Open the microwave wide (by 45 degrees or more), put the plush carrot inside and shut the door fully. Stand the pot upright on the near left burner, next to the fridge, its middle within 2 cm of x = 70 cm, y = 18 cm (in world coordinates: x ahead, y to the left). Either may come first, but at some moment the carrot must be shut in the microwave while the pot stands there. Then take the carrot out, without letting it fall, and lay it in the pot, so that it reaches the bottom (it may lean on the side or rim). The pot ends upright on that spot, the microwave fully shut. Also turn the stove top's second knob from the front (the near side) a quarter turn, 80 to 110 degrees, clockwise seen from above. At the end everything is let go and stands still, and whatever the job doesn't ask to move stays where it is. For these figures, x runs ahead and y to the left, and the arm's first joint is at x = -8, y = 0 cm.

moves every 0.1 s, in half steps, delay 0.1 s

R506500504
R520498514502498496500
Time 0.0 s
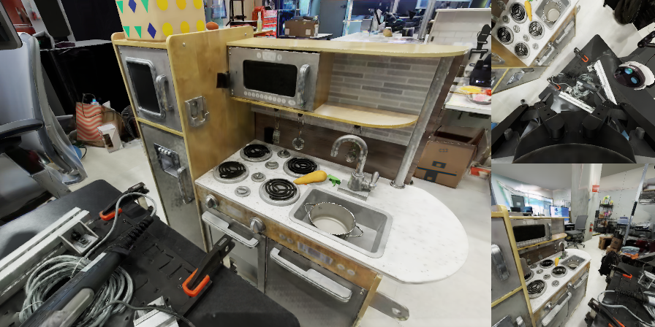C533 R443505318501600502514502401085

R543498531504494494500
R567498549508490490500
R589500565510486486500
R605502582512482482500
R618504596512480480500
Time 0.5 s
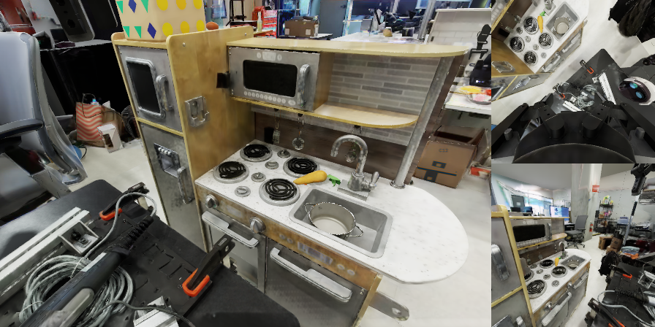C533 R457504327509599507520505402085

R628510610514478478500
R634516620514476476500
R636524628516474474500
R636530636514474472500
R632538640516474472500
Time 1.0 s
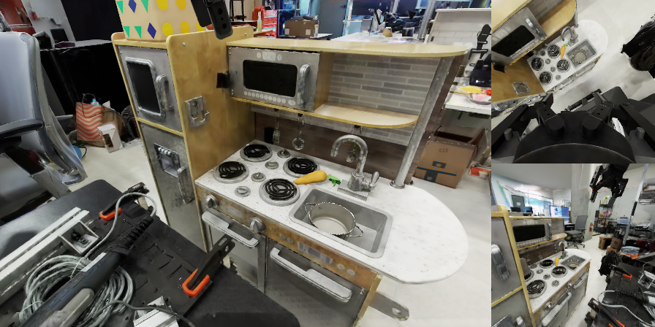C533 R487507353525594521538511408085

R624546644514474470500
R614554642516472470500
R602562638514472470500
R588566631514474472500
R572570623512476472500
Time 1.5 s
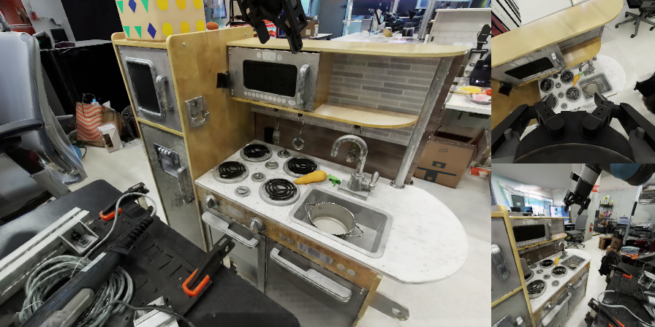C533 R514517384540583539559510420085

R558570613512478472500
R546570601510480474500
R535566587508482478500
R523560572508484482500
R515552556506486484500
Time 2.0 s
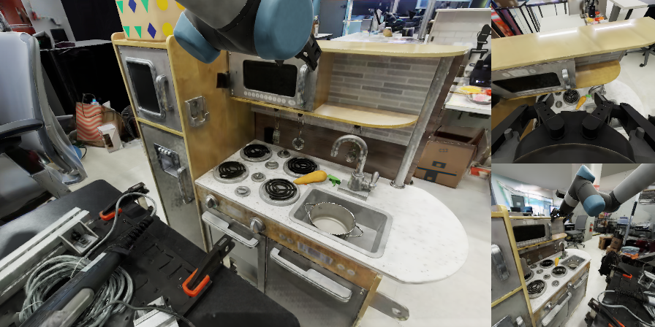C533 R526531407549569553572503430085

R507542542504490488500
R504528526502494494500
R498516512
R498508504
R498506502
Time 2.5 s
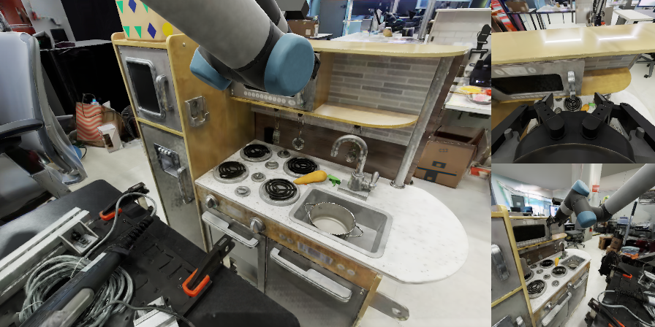C533 R528537414550564558576500435085

R498506502
R498508500
R496508500
R498506500
R498504500
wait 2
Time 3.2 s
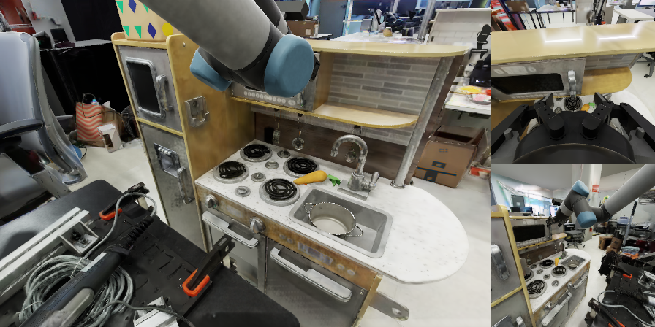C533 R528538415550564558576500435085

hold
R506508508500500500460
R512514516500500500460
R516518522500500500460
R516516522500500500467
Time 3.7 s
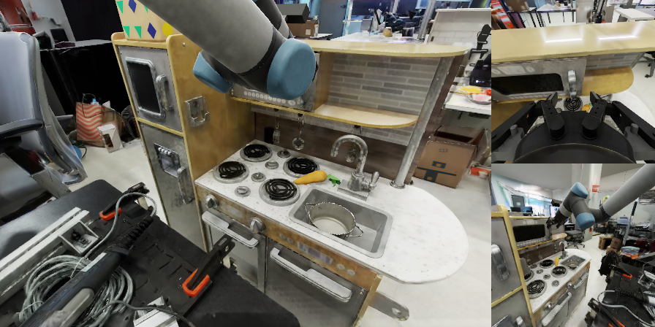C533 R529540416550564558576500435059

R516516522500500500483
R518516524500500500491
R518516524
R514514518
R510510512
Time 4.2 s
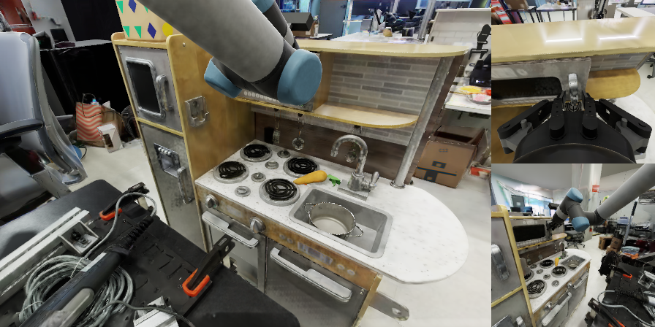C533 R533544421549565558576500435034

R506504504500502500489
R504500502500502500489
R502498500500502500490
hold
hold
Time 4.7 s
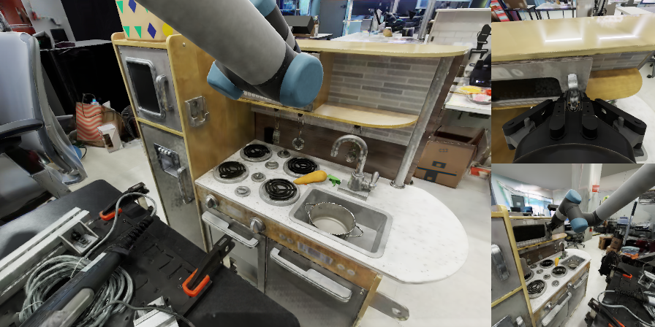C533 R534545422550565558576500435023

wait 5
R500500500500500500477
R500500500500500500477
R500500500500500500479
R496498496500500500482
R498498500500500500482
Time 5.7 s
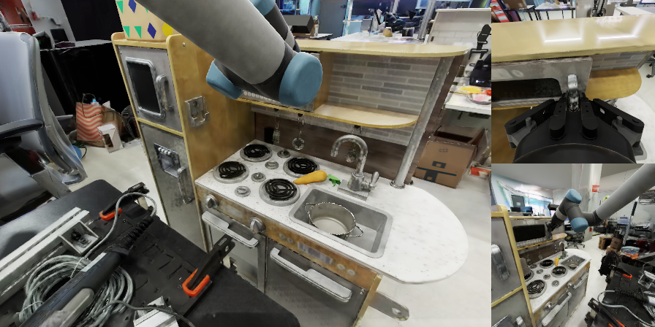C533 R534545422550565558576500435018

R496498496500500500482
hold
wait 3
R490498492500502500490
R482498484500506500490
R476498476500510500490
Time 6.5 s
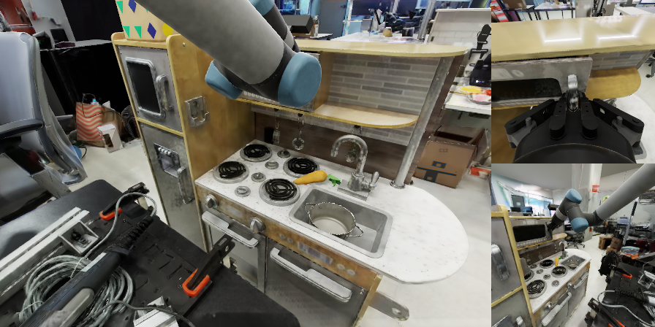C533 R533545421550565557575500434018

R478498478502510500490
R476498480500510500490
R476498480500510500490
R474498478500512500490
R476498480500510500490
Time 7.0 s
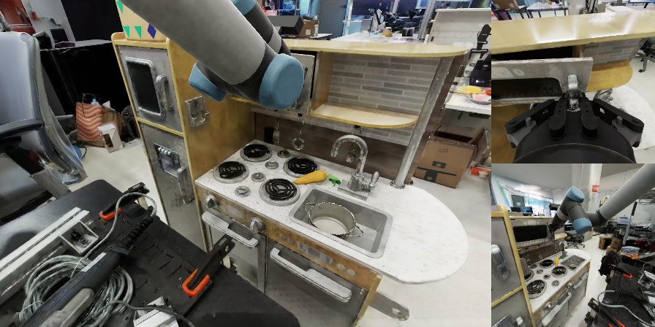C533 R528545416555565553570500428017

R476498482500510498490
R474498482500510498490
R472498480500512500490
R474498482500510500490
R474498482500510500490
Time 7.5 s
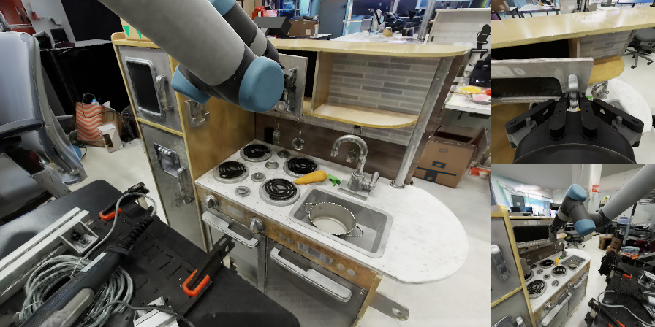C533 R522545412559565548563500423017

R472498482500510500490
R470498482500512500490
R474498484500510500490
R474498484500510500490
R472498484500510500490
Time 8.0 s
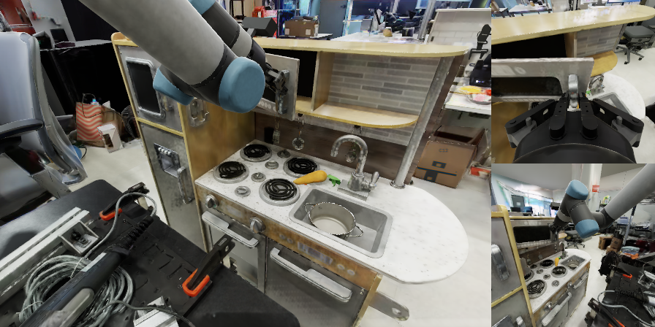C533 R516545408563565544557500418017

R468498483500512500490
R472498486500510500490
R472498486500510500490
R472498488500510500490
R468498485500512500490
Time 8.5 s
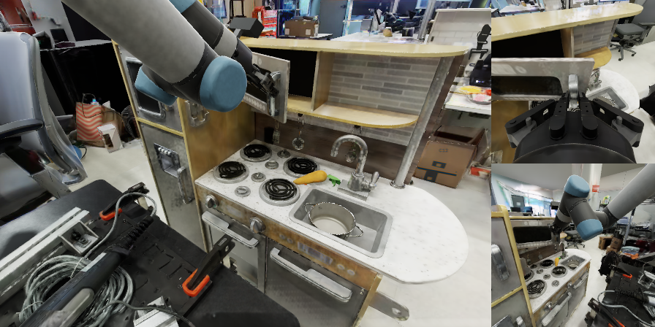C533 R510545405566565538550500414017

R470498488500510500490
R470498488500510498490
R470498490500510498490
R468498489500512500490
R470498490500510500490
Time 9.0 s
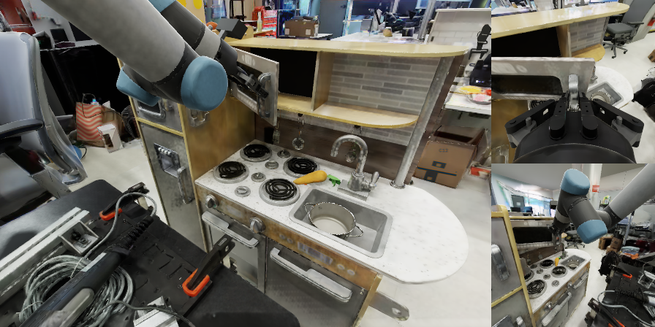C533 R503545402569564533543500410017

R470498490500510500490
R468498491500510500490
R466498491500512500490
R470498492500510500490
R470498492500510500490
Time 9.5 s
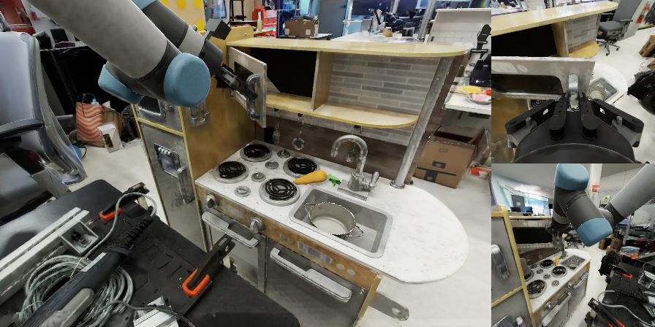C533 R497545401571565528536500407017

R468498493500510500490
R466498493500512500490
R470498494500510500490
R470498495500510500490
R468498495500510500490
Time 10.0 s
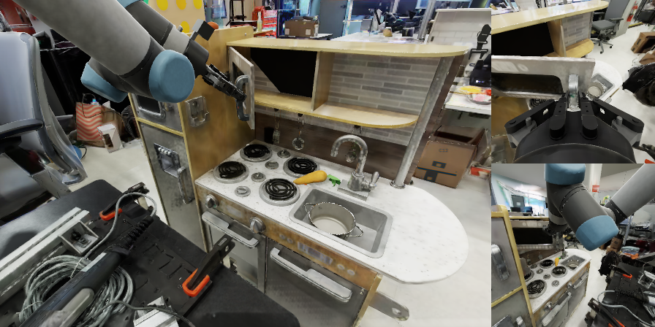C533 R490545399573565522528500404017

R466498495500510500490
R468498495500510500490
R468498497500510500490
R468498497500512500490
R466498497500510500490
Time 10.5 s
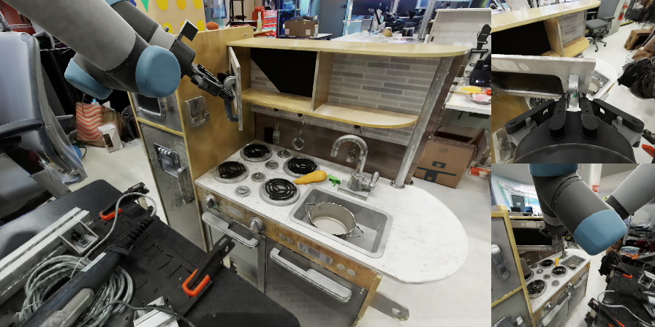C533 R484545399575565516521500402018

R470498497500510498490
R470498499500510498490
R470496499500512500490
R470498499498512500490
R472498500498510500490
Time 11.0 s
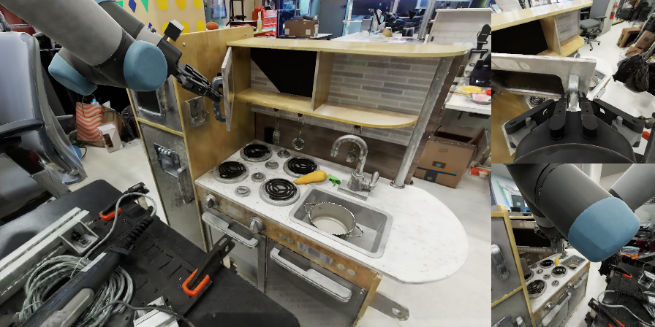C533 R475545399576565510512500401018

R474496500500510498490
R472498502500512500490
R470498501500512498490
R472496502498512500490
R484496500500506498515
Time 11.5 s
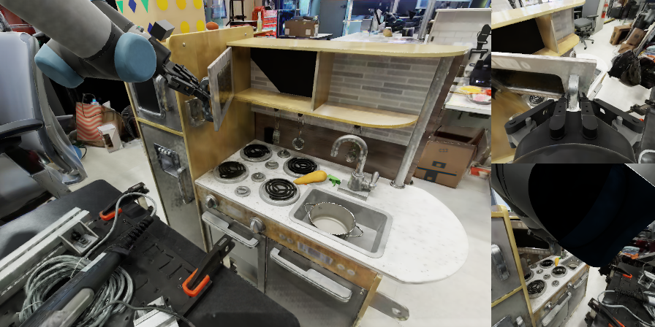C533 R469545400576565504505500400018

R496498498498504500515
R502496496500500498515
R502498496498500500508
R502496496
R502496498
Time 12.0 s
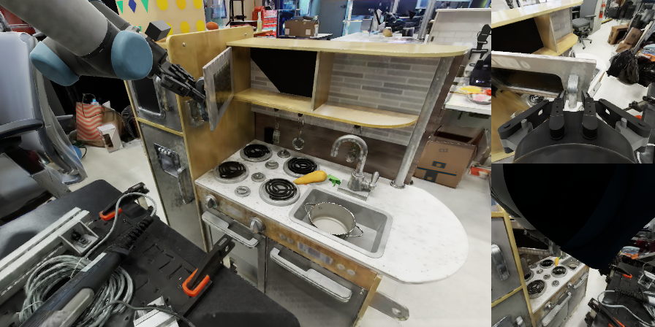C533 R467545400576565502503500400033

R502496500
hold
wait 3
R492490500
R482484500
R474478500
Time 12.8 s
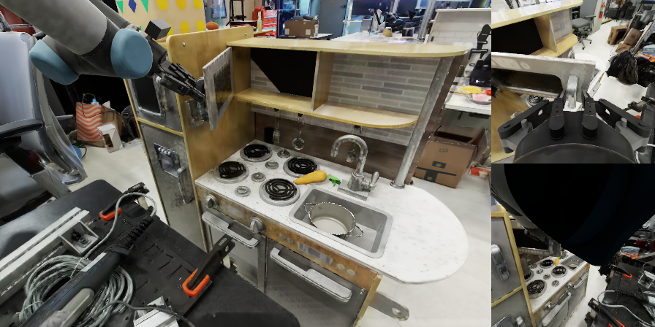C533 R466544400576565502503499400033

R474480500
R474482496
R474484492500496502500
R474486490
R478490484500490504500
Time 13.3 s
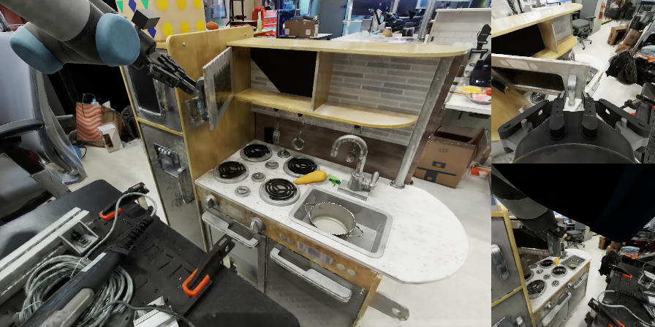C533 R461539399576565503504500400033

R482496476500486506500
R483500470500480508500
R485500470500482508500
R492500472498484508512
R500500474498486506512
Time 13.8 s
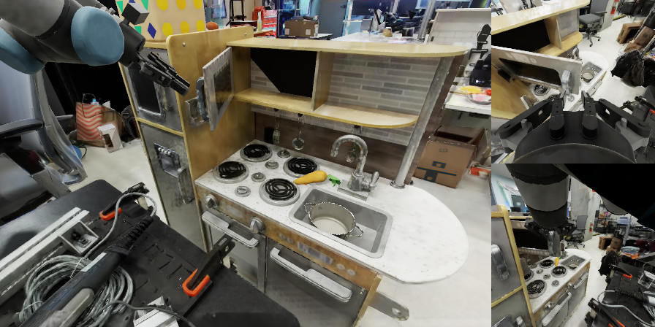C533 R458537394572568511515500401033

R504502476498486506511
R502502476500488504500
R502502478500490504500
R500502482500492504500
R502502484498492504500
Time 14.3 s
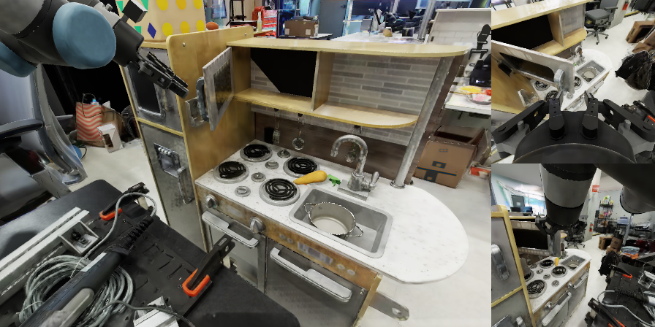C533 R459537389568571517524500403045

R502502486498492504500
R502502486498492502500
R502502488500494502500
R502504488500494502500
R502504490
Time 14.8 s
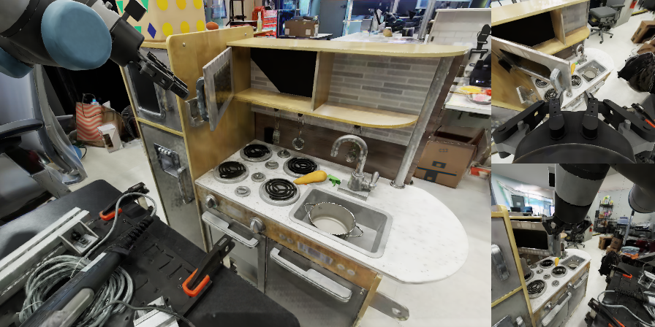C533 R459537386566572520530500405045

R500504490500494502500
R500502492
R500502492498496502500
R500502492498496502500
R500504492
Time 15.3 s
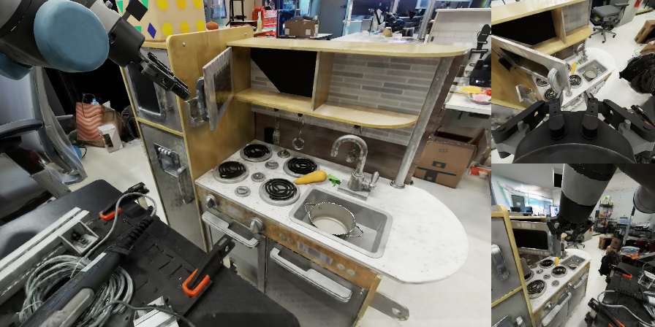C533 R460537384565573522533500406045

R500504494
R500502494500498502500
R500502494
R500502494500496502500
R500504494
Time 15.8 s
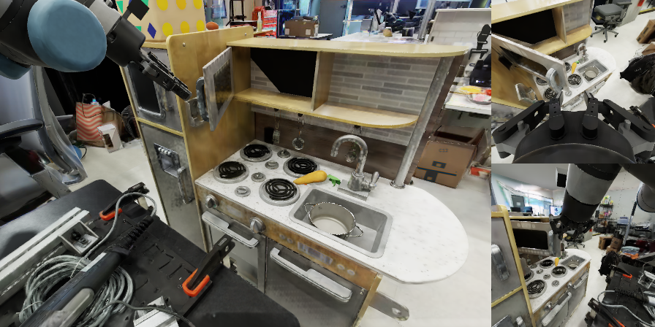C533 R461537383564574523535500406045

R500504494
R500504494500498502500
R500504494500496502500
R500502494
R498502496
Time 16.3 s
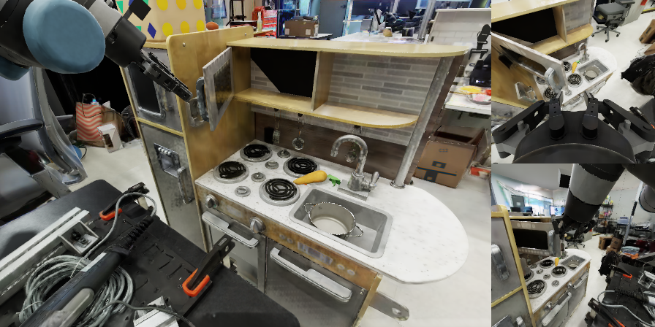C533 R461537382562574525536500407045

R498502498
R498504498
R498504498
R498504498
hold
hold
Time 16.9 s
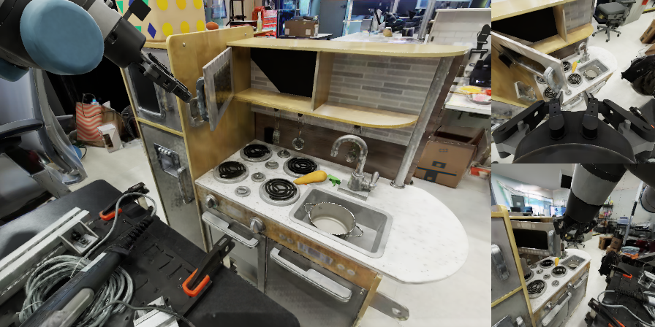C533 R461537382562574525537500407045

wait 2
R502502500498498500500
R506506500494494500500
R516514500490488500500
R524522500486484498500
R534528501482478498500
R540532501478474498500
R546538499476468498500
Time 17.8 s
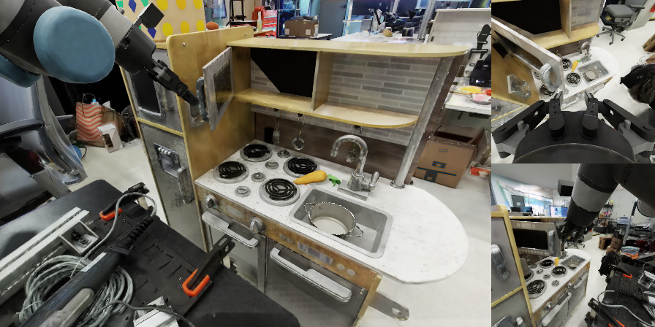C533 R465541381560576525548491413045

R550542499474466496500
R554546495474462496500
R558548493472460496500
R560550491472458496500
R560550491472458494500
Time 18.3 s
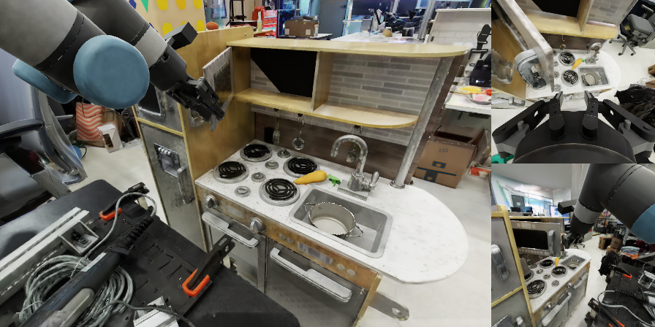C533 R475549380556579525567475431045

R558550489474456494500
R556548485476456494500
R556546485476458496500
R552544483478462494500
R548542485480464494500
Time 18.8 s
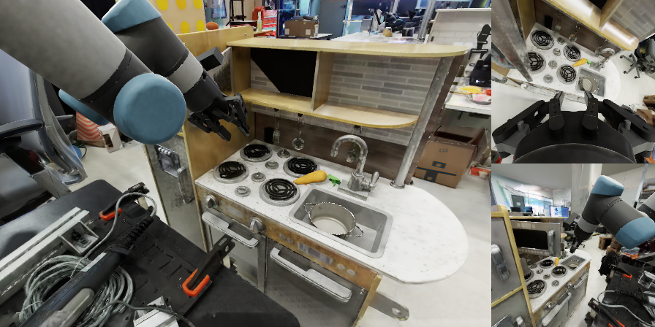C533 R489561377550582527585459467045

R542538485484468494500
R536534487486472496500
R530526489488476496500
R522520490492482498500
R516512494496490498500
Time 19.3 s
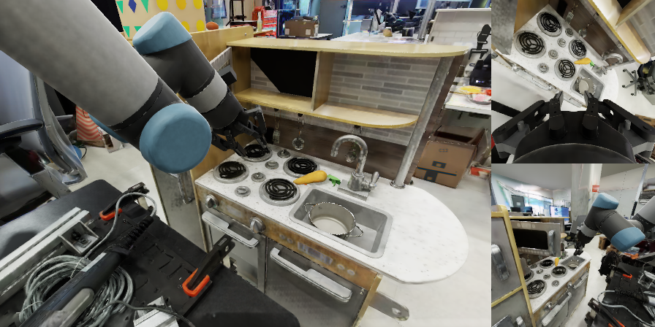C533 R497568373547583529588453492045

R508508498
R504504500
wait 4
R504504502498498500500
R512506508494494498500
R522512516490488496500
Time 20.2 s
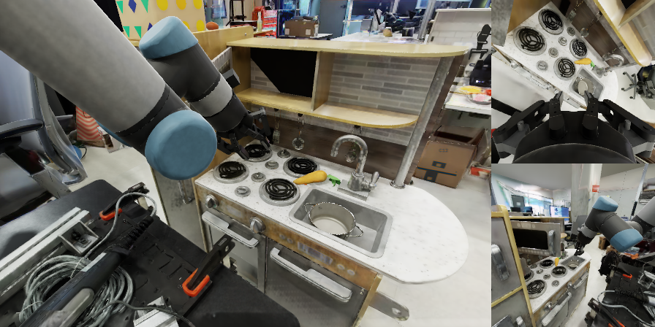C533 R499569373547584529588452496045

R536516527484482494500
R545524535480474494500
R553528543474468492500
R559534547470462492500
R563538553466460489500
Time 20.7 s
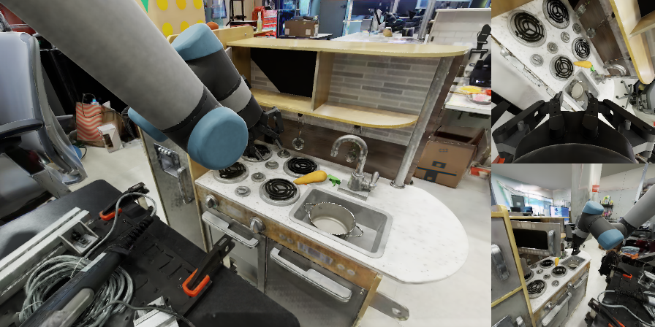C533 R509574380546585525584449519045

R567544557464456489500
R567550559464452489500
R569554559462448489500
R567556559460448489500
R563558561460448489500
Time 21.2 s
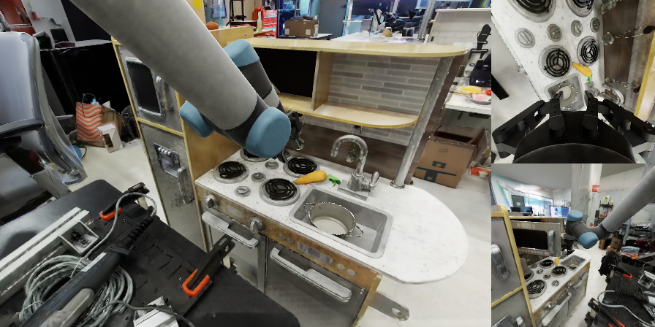C533 R523583391546587519568452556045

R557560559460448491500
R553560555460446493500
R547560551460448495500
R541558547462450495500
R535556543466454495500
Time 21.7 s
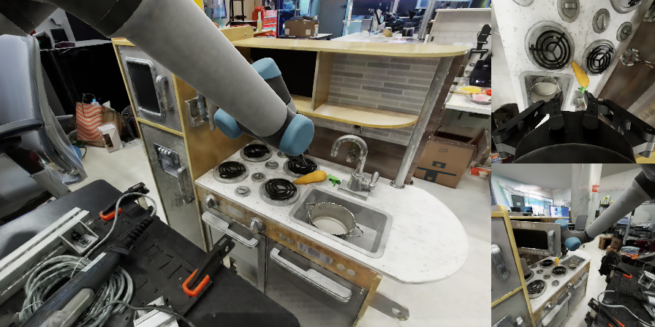C533 R538597405545589509530475592045

R529554536468458497500
R523548532472462498500
R518542528476468500500
R514534522480472500500
R510526516484480500500
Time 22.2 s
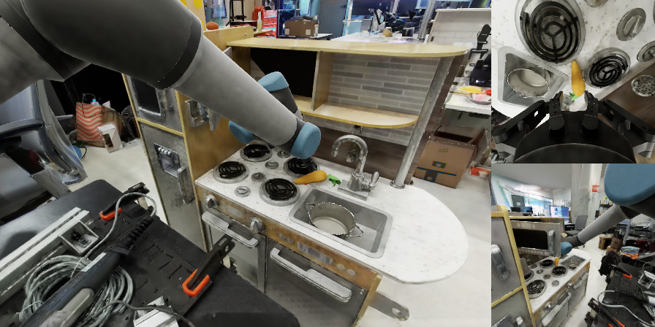C533 R544607412545589503500496600045

R504518510490488500500
R498510506496494500500
R496504502
R496502502
hold
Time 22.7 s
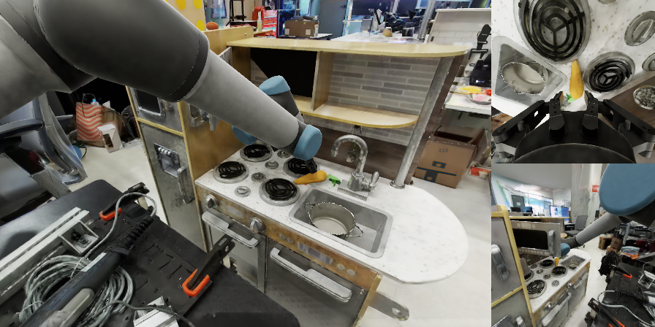C533 R545610414545589502493502600045

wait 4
R506510502
R514520504
R520528504500502500500
R522528502
R522528502
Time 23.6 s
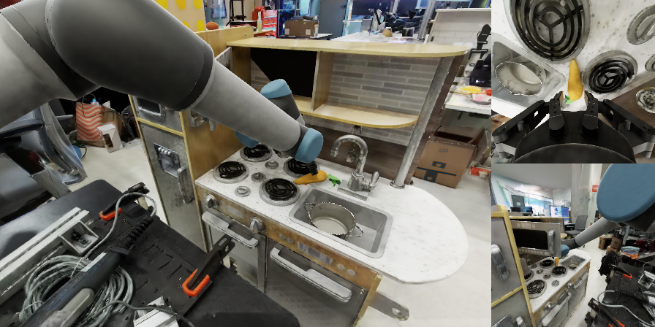C533 R547613415545589502493502600045

R522528502
R522528502500502500500
R518522500
R514518498
R510516496
